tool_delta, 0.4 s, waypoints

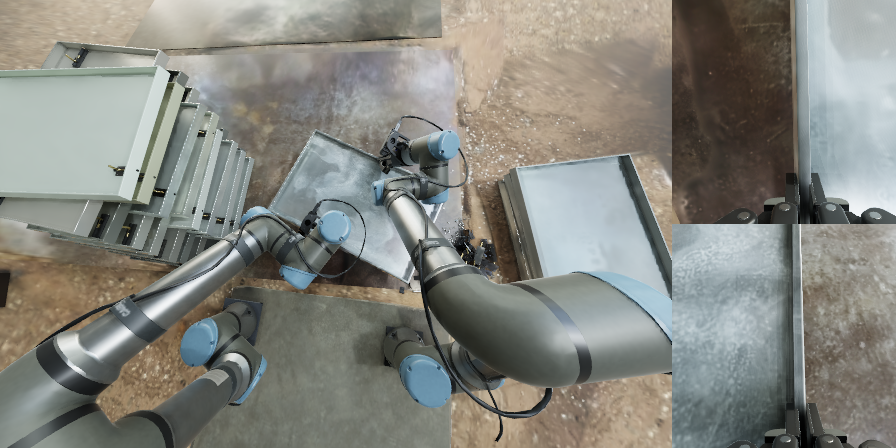R 140 710 424, -39 83 40, 45 -21 87, 8. L -81 712 91, -18 98 4, 47 5 88, 9. Camera 836, -6 98 21, 100 6 0

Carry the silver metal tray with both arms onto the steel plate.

R598475596510504484493 L561482545502499480491
